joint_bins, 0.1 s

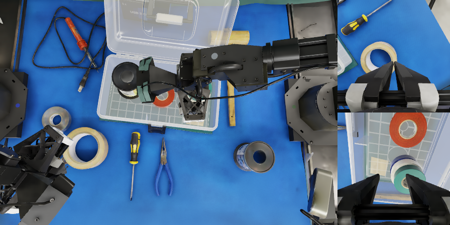R joints -1 13 12 0 65 -3, 13 -72 103, 0 0 -100, 100 5 0, 44. L joints -33 -17 33 1 54 2, -171 199 175, -16 -25 -95, -82 57 -1, 0. Camera -136 3 669, 19 -5 -98, 1 -100 5

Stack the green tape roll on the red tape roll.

128 123 134 128 127 128 173 128 128 128 128 128 128 0
